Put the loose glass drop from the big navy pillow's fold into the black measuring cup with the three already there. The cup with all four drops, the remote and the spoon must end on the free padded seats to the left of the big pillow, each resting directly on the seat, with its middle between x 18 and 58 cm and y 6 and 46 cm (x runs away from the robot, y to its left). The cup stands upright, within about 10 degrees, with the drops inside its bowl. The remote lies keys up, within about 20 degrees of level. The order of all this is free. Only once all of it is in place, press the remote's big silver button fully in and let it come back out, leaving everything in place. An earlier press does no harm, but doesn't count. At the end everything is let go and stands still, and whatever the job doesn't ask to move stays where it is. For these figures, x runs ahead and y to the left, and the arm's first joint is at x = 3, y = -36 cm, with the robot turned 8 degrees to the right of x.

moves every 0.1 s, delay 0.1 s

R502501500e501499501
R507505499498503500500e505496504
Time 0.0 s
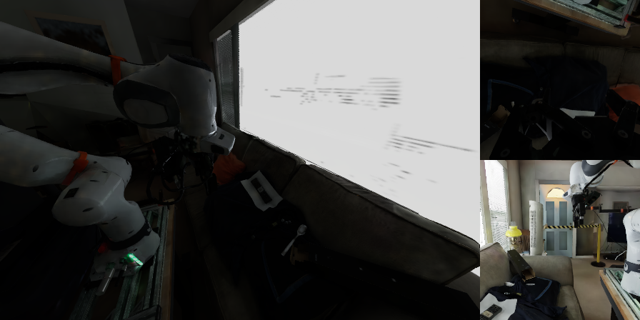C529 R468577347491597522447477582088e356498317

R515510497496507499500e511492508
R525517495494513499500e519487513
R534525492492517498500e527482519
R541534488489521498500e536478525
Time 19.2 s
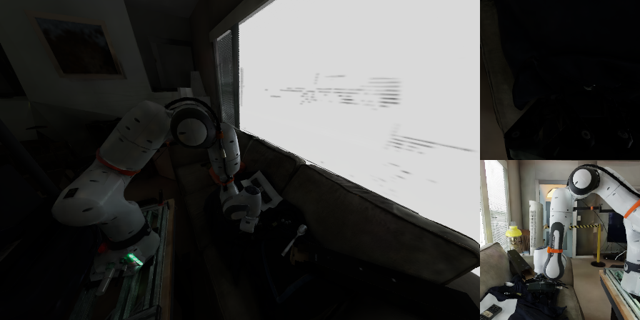C529 R512690368501600497591501541046e462527359

R502500501
R502504501
R502507501
R503510501
R503513502
R503513502
R503513502
R503513502
R503513502
R503513501
R503513501
R502507501
R502501501
R501496501
R501491500
R501491501505500502500
R501492501510500505500
R501492501510500504500
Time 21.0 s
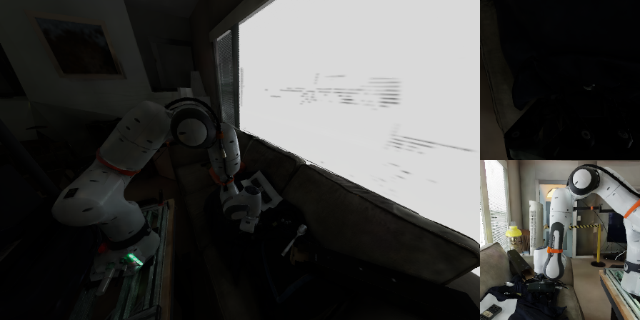C529 R513690368500600498592501540046e462527358

R501492500508499504500
R501492500504498502500
R500493503502498502500
R498493505502497502500
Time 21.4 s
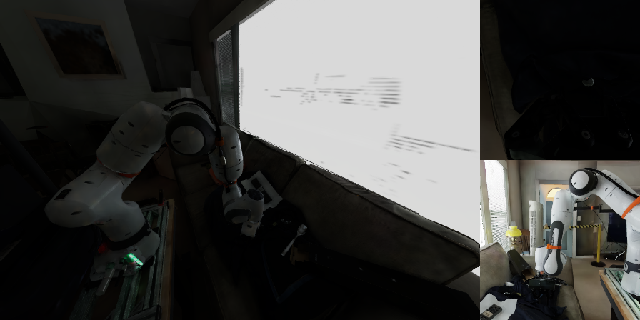C529 R513690367499600504592500538046e464526350

R498493505502497502500
R498494504502498501500
R499495502
R500497500
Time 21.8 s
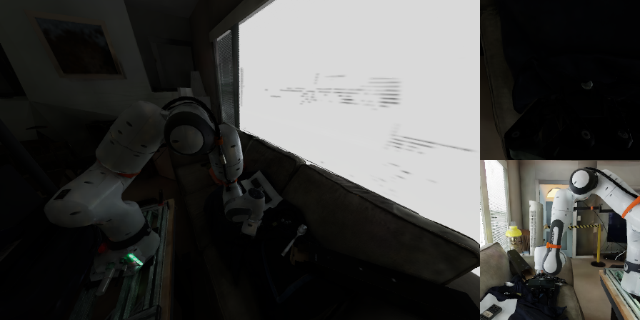C529 R513689369497600505591501541046e463526349

hold
hold
hold
hold
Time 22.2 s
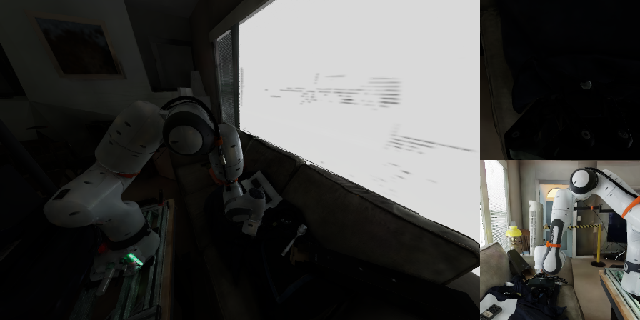C529 R513688369497600506591501541046e463525349

hold
hold
R498500499
R498501499
R498501499
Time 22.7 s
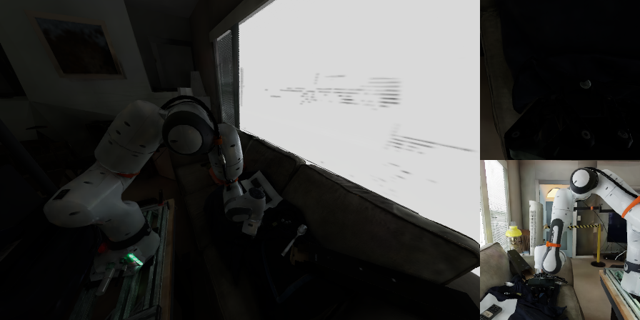C529 R513688369497600506591500540046e463525349

R499501499
R500501500
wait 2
R502505499495500497500
R504509498490500495500
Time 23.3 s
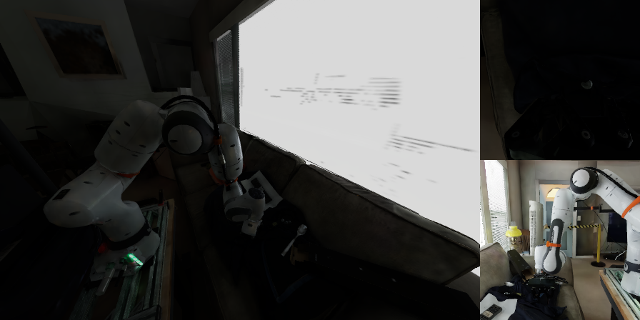C529 R513688368497600505591500541046e463525351

R504512498491500495500
R503515502493501497500
R503517502496501498500
R505519498498502499500
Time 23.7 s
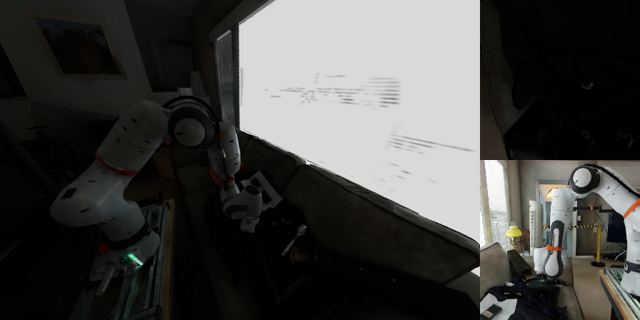C529 R513689369500600498591500542046e462526357

R506517498
R507515499
R507513499
R507513499
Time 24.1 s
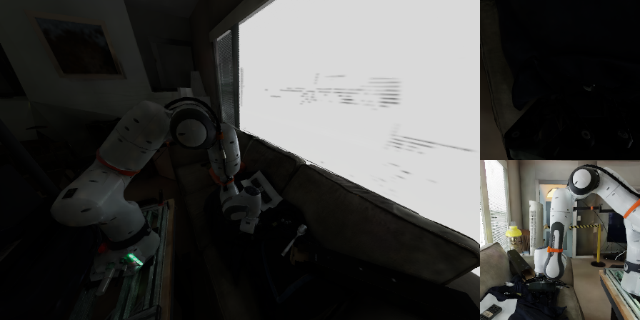C529 R512690368501600498591500542046e462527358

R507513499
R506513499
R506506499
R505500499
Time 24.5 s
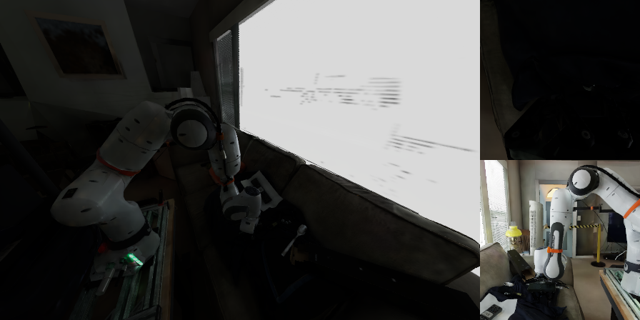C529 R512691368501600498591500541046e462527358

R505495498
R504490498
R504490498
R504490498
R504490498
R503490498
R504495499
R504499499
R504502499
R504506499
R505509500
R505512500
R505512500
R505512500
R505512500
R505512500
R504512500
R504512500
R504506500
R503500500
R503495500
R502490499
R502489499
R502489500
R502490500
R502490500
R502494500
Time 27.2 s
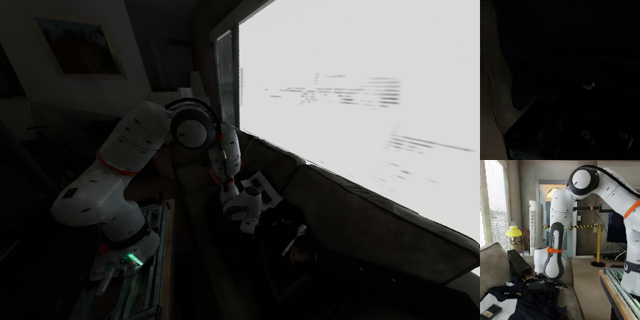C529 R513691368501600498591500540046e462527357

R503499500
R503502501
R503506501
R504509501
R504512501
R504512501
R504512501
R504512501
R504512501
R503512501
R503511501
R503506501
R502500500
R502495500
R501489500
R501490500504500502500
R501490500508500505500
R501490500508499505500
R502490500507498503500
R502491500504498502500
R501492503502497501500
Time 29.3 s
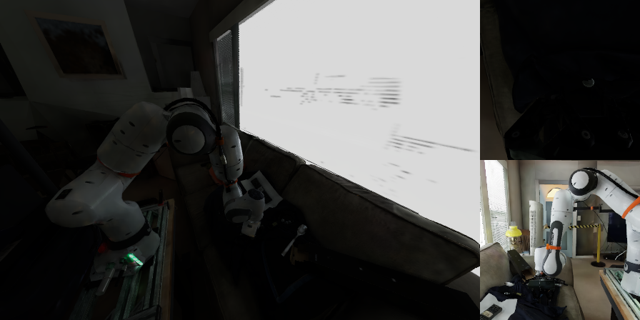C529 R513690367498600503592501538046e464527351

R499493505502497501500
R499493505502497501500
R498493505502497501500
R499494505
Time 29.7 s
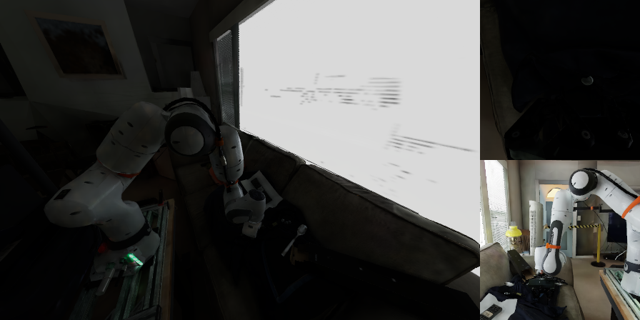C529 R514690367497600504592501539046e464526349

R499496504
R499497502
R499499501
hold
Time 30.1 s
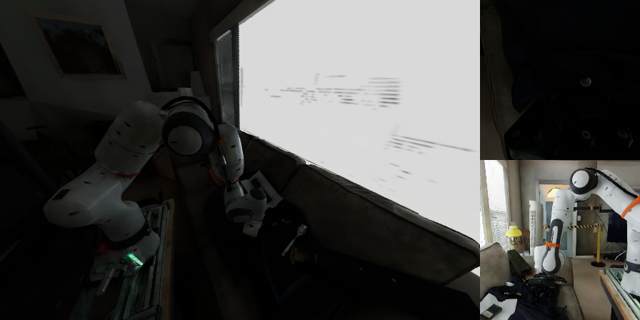C529 R514688368496600505591501541046e463525348

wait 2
R498501499
R498501498
R498502498
R498502498
R498502498
R498506498494501497500
R498509499489501494500
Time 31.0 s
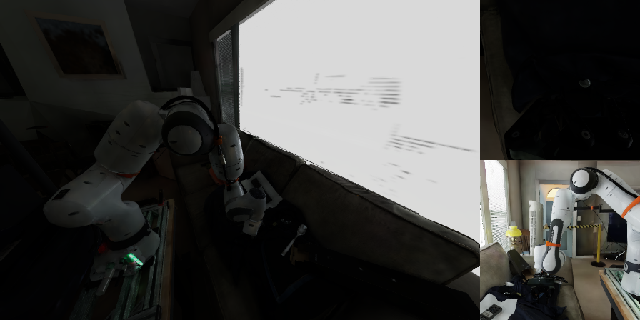C529 R514688368497600505591501541046e463525351

R499509500489501494500
R500510503491500495500
R502512502495501497500
R505512496497501498500
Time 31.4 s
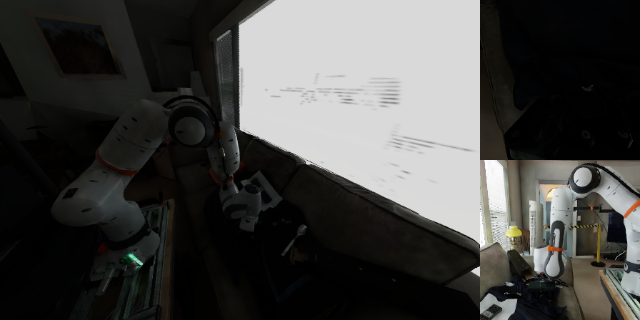C529 R512689369501600497591500542046e461525358

R505515496
R505517496
R506516497
R507514498
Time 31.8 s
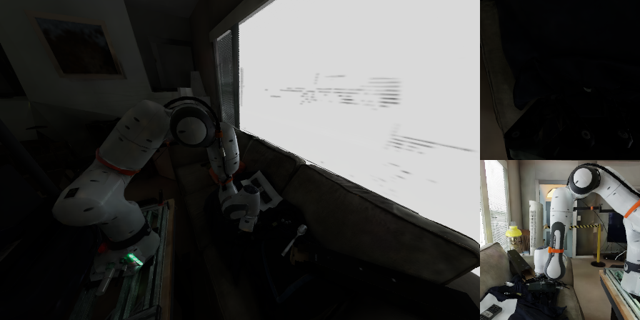C529 R512690369502600497591500542046e461526360

R507513498
R507513498
R507513498
R507512498
R506512498
R506511498
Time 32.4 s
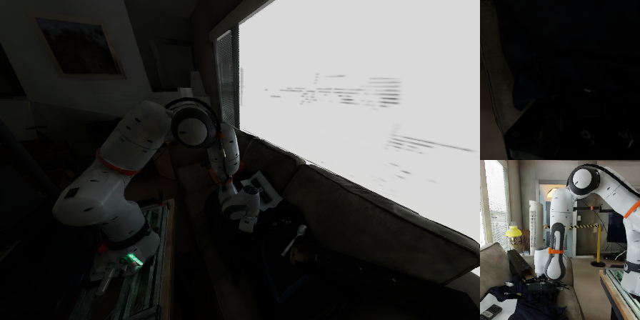C529 R512691369502600497591500542046e461527360

R506511498
R506511498
R506511498
R506511498
R506511498
R506511498
R506511498
R506511498
R506511498
R505504498
R504498497
R504493498
R504489498
R504489498
R505489498
R505490498505501503500
R505490499510501506500
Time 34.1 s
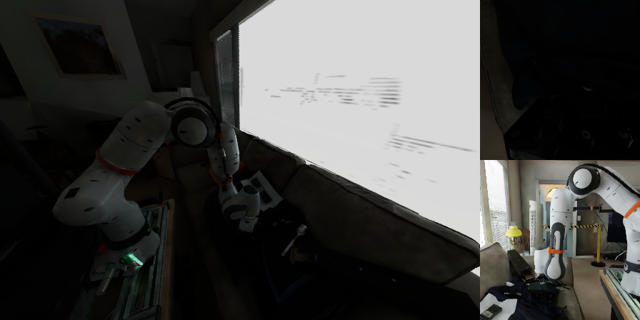C529 R512690368502600496591500541046e462527358

R504490499510501506500
R505490499507499505500
R504490499504499503500
R501491503502498502500
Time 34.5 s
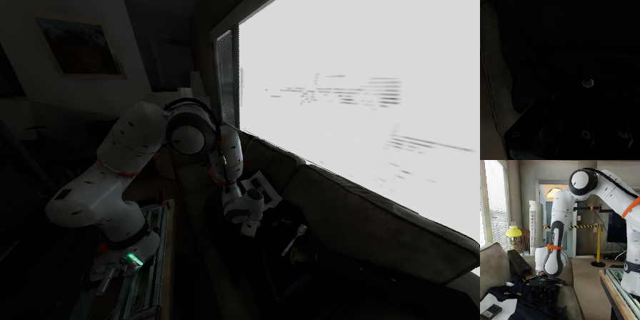C529 R514690367499600504592500539046e464526350

R499492506501498502500
R499492505501498502500
R500492505
R501493503
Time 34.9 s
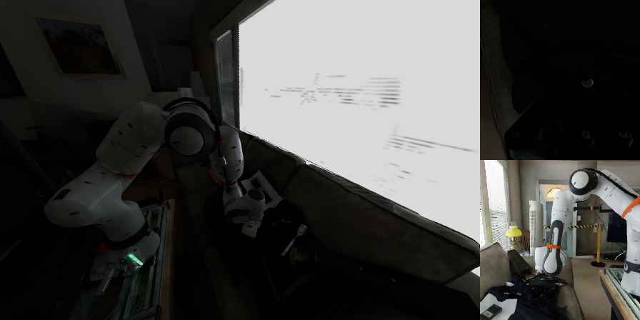C529 R513689368497600505592501540046e464526349

R501495501
R501497499
hold
hold
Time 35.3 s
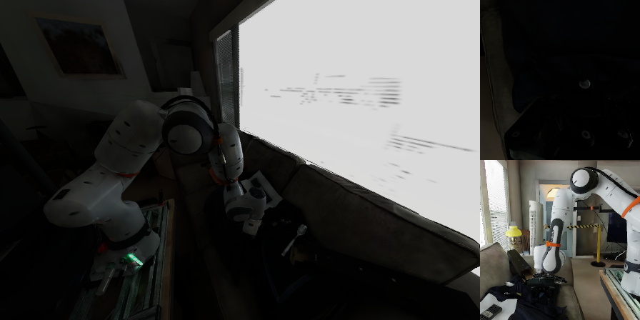C529 R514688369497600505591501541046e463525348

R499502498
R498502498
R498502498
R498502498
R498502499
R498502499
R498502499
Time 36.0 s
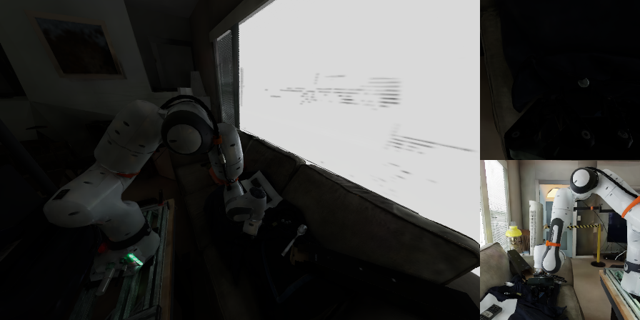C529 R514687368497600505592501540046e463525348

R498502499
R499502499
hold
hold
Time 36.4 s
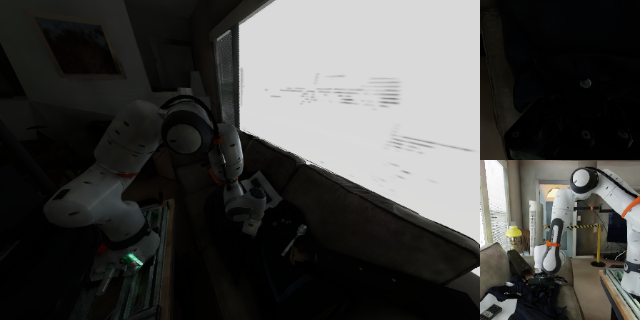C529 R513688368496600505592501540046e463525349

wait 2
R501502499495500497500
R501502499491500494500
R501501501491500494500
R500501505494501496500
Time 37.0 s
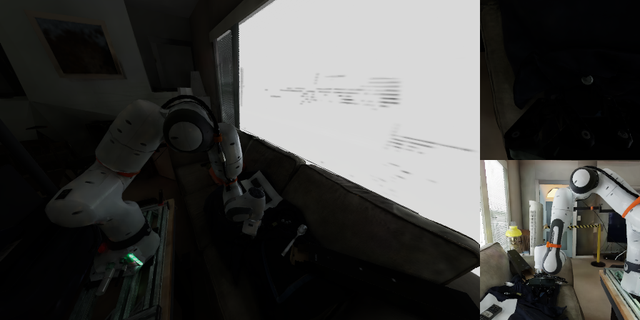C529 R513688366499600500591501542046e462525352

R500500505497501497500
hold
R503504498499502498500
R503508499
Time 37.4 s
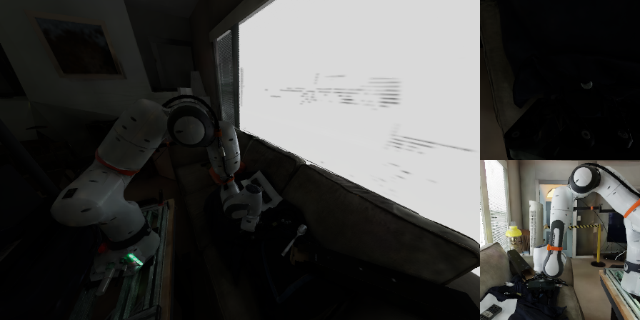C529 R513688368500600497591501542046e461525357

R502511501
R502513503
R504513504
R505514505
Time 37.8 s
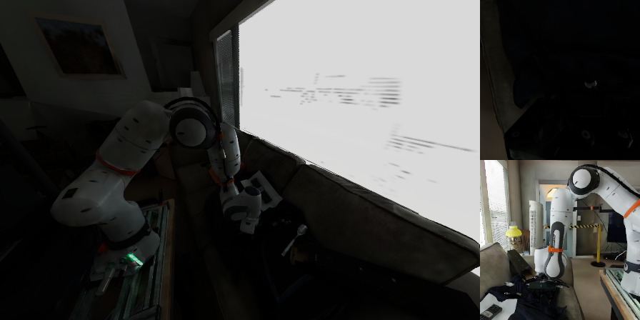C529 R512691367501600497591501542046e462527358

R506511505
R505509506
R504509506
R504509506
